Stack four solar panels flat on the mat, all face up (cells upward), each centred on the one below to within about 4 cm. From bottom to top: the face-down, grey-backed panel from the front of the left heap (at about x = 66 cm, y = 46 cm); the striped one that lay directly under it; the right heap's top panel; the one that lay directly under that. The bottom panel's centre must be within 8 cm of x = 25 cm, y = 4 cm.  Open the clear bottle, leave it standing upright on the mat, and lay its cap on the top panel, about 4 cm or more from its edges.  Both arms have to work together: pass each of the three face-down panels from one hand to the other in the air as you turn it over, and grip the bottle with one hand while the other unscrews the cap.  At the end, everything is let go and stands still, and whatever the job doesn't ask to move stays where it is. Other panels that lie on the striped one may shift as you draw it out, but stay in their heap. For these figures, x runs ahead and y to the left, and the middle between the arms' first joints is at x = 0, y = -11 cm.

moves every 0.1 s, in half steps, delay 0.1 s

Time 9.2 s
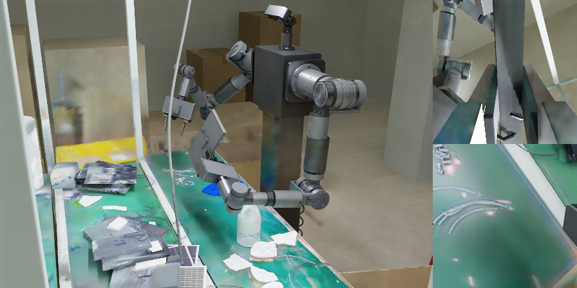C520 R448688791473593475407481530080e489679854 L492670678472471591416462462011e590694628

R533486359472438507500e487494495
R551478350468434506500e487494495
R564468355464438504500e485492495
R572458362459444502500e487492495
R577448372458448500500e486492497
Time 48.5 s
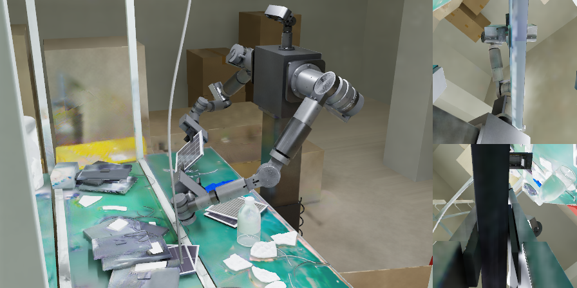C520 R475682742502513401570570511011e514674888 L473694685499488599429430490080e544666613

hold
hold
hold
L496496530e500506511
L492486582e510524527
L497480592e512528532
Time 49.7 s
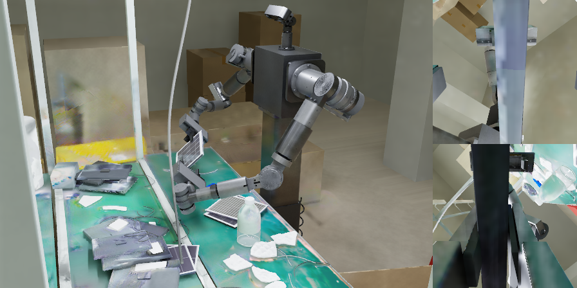C520 R475682742502513401570570511011e514674888 L472691700498487599429430489080e546671617

L500500500500500500460
L500500500500500500460
L500500500500500500460
L500500500500500500470
L500500500500500500490
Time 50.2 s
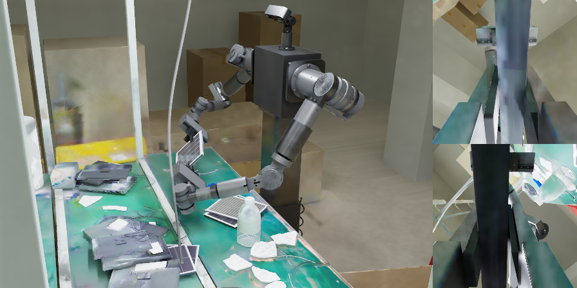C520 R475682742502513401570570511011e514674888 L472691700498487599429430489011e546671617

L500500500500500500490
L500500500500500500490
R500500500500500500540
R500500500500500500540
R500500500500500500540
R500500500500500500531
R500500500500500500519
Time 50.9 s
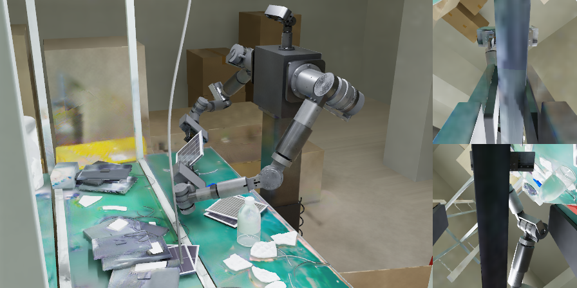C520 R475682742502513401570570511061e514674888 L472691700498487599429430490011e546671617

hold
hold
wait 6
R500500519e507490515
R498498559e520466545
R496492588e529446568
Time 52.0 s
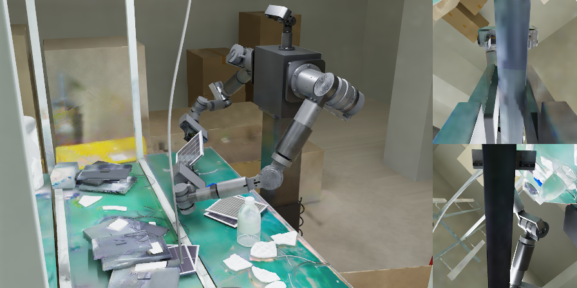C520 R475681744502513401570571510079e514674889 L472691700498487599429430490011e546671617

R495492575e525452556
R496500535e512476526
R499502508
hold
hold
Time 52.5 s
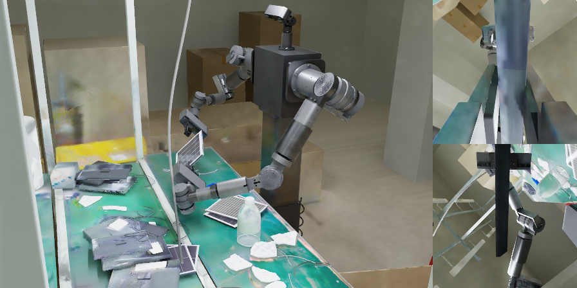C520 R474680757501513401570571511079e518665900 L472691700498487599429430490011e546671617

hold
L504502499499502504490e498498499
L517510495496504511490e498496495
L530522487491508520490e500494487
L546534478486514529490e498490480
L556540469485518537490e498486476
L565548460485524541490e497484473
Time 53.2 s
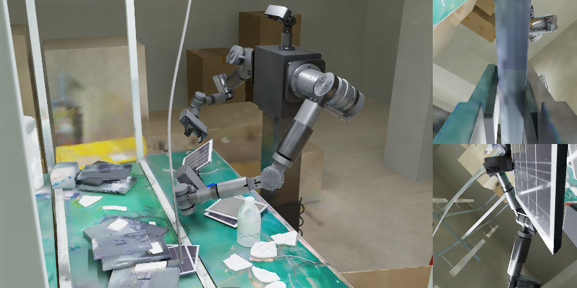C520 R474680757501513401570571511079e518665900 L480697696508495600443418501011e546669614

L571550451485526543490e497484471
L571548443486528544490e503484467
L574548435490532541490e501482468
L569544431491532537490e500482470
L564538434494530534490e504484470
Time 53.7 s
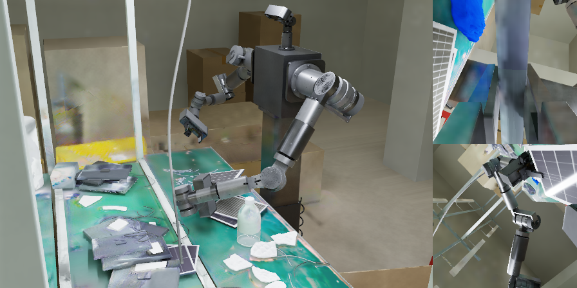C520 R474680757501513401570571511079e518665900 L500710682533515593484403521011e546665607

L557532435496526528490e506486472
L547524445496522522490e504488476
L535516455498518516490e502490484
L520508473499512508490e498494493
L505502491e499498497
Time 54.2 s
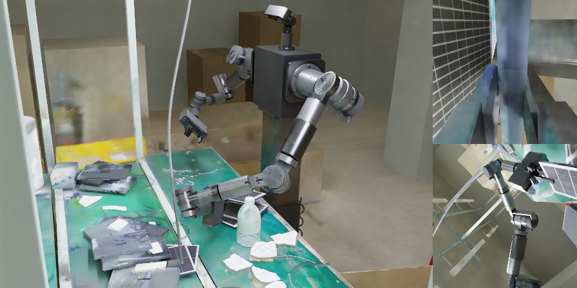C520 R474680757501513401570571511079e518665900 L513716668548526584511403523011e547662601

hold
hold
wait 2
L500510500
L500520500
L500512500500498500540
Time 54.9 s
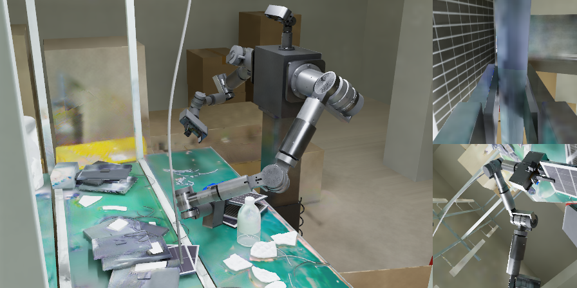C520 R474680757501513401570571511079e518665900 L513717667549526583512404523011e546662601

L499502502500498500540
L501500498500500500540
L500500500500500500532
L500500500500500500519
hold
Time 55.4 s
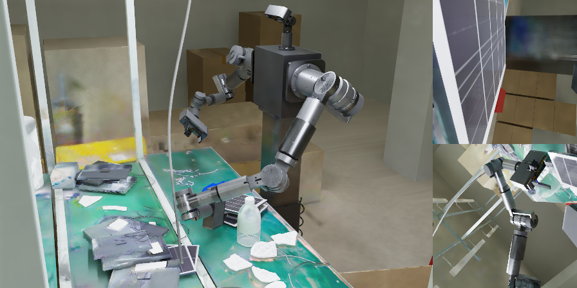C520 R474680757501513401570571511079e518665900 L513719667548526584512404523078e546662602

hold
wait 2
L496502492495500502500
L491506484489500507500
L490506481487500508500
L490504481487500508500
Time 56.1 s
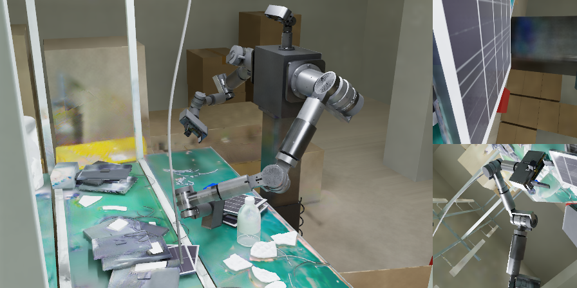C520 R474680757501513401570571511079e518665900 L512719666547531582515405528080e547661600

L490504480487500508500
L492504480488500509500
L496502488494500506500
L498488493
L498478495
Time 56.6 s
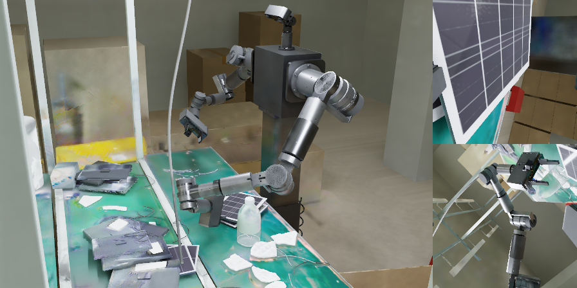C520 R474680757501513401570571511079e518665900 L510720662545542579520409536080e549659595

L496474492
L496474492
L496474492
L496474492
L498484495
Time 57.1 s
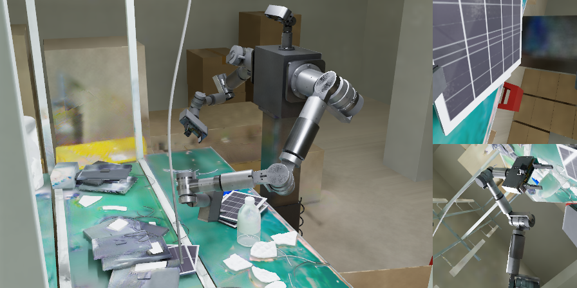C520 R474680757501513401570571511079e518665900 L509714660545542579520409537080e549657593

L499496497
hold
hold
R496498499499502497500e501502498
R484490490494506492500e500508494
R468478482489514483500e498514487
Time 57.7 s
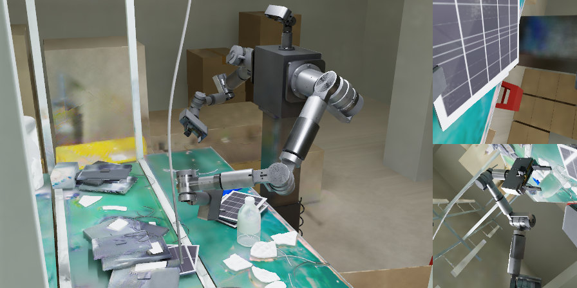C520 R474679757500513401571570509079e518666899 L509712660545542579521409537080e550657592

R454466475482520474500e499522478
R440458470476524466500e499528472
R425454471470528460500e498534465
R416452474464532453500e498538457
R407458482462532446500e500540451
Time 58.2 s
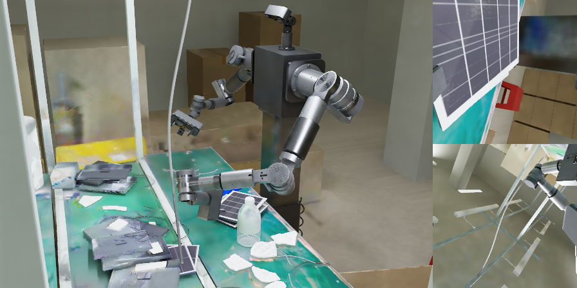C520 R457669751478494403588542478079e518672892 L509712660545542579521409537080e549657592

R400464488456532440500e500542445
R398474495452534438500e500542441
R399488504449534433500e501542437
R402504512446532432500e503540433
R407524518442532431500e506542428
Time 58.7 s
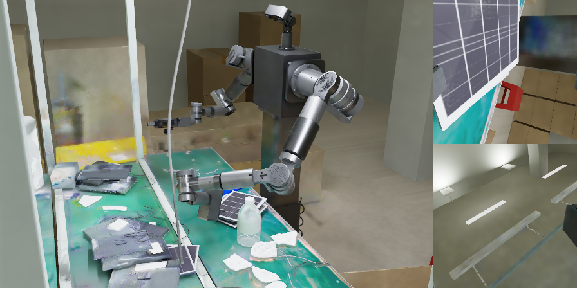C520 R429663751440479423579470446079e518682878 L509712660545542579521409537080e549657592

R423540519441534432500e506538428
R436556518442534435500e507534426
R452568515444532438500e509530427
R468578512445530440500e510526431
R483584507450528444500e508522435
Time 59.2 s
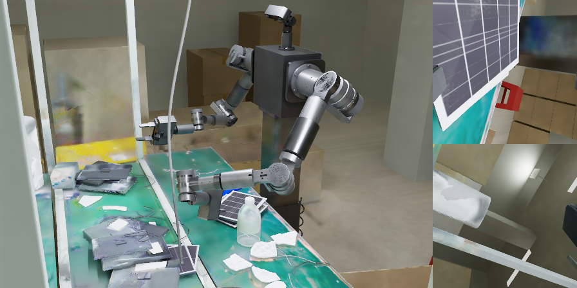C520 R410678758410495457522409464079e520691860 L509712660545542579521409537080e550657592

R497584503455528448500e509518438
R508580501459528454500e510514442
R517572495465526460500e508512448
R522562493472522467500e507508456
R522548491477516475500e506506466
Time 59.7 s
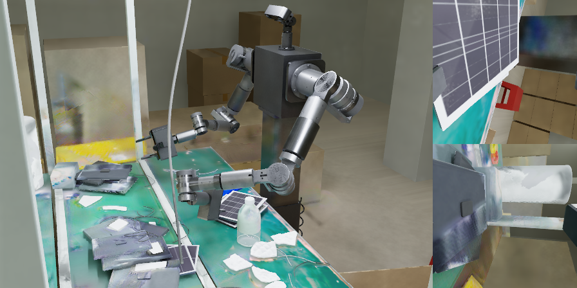C520 R410700761405524479475403503079e522695846 L509712660545542579521409537080e550657592

R518536491485512482500e504504476
R510522495491506488500e503502484
R504506495495502496500e502502494
hold
hold
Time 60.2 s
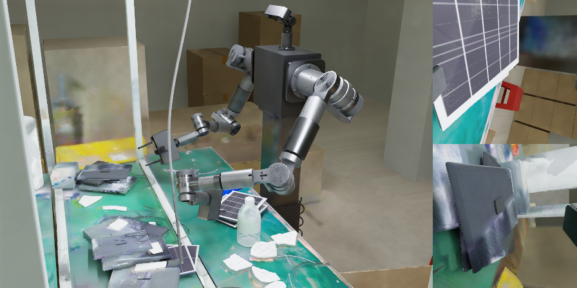C520 R413706759407533483464408516079e523696841 L509712660545542579521409537080e550657592

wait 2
R497508497503500499500e493500495
R488530487506504500500e479498482
R475550476510508501500e463496466
R466560469514508503500e451492453
R458554468516508508500e444488448
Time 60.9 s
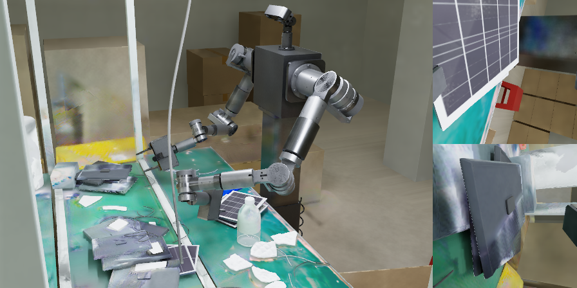C520 R411713758407534488464408513079e519696837 L509712660545542579521409537080e550657592

R452540474519508513500e442484448
R452518479519506517500e445482451
R457502485515506516500e455482459
R472496490509504512500e471488473
R487494493e489496490
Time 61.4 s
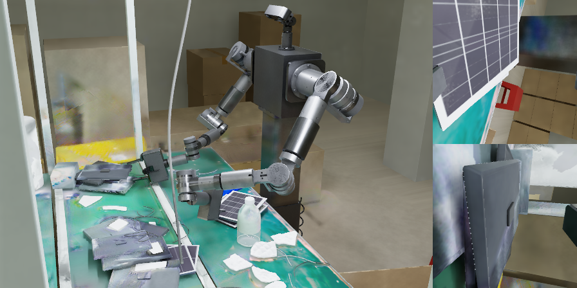C520 R399722753403523500477403500079e506692825 L509712660545542579521409537080e550657592

R497498497
hold
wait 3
R492502499
R484504497503500499500
R482502496
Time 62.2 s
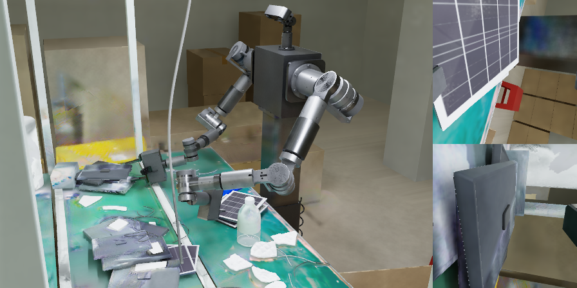C520 R397722752403522501478403499079e504691823 L509712660545542579521409537080e550657592

R480502495
R479502499
R481500500
R479498499
R477498500
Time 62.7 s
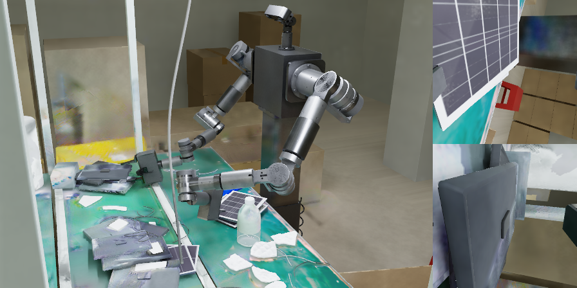C520 R392723751403523501477403498079e501690821 L509712660545542579521409537080e550657592

R480498502
R485500501
R485500499
R485500499
R492500499500500500460
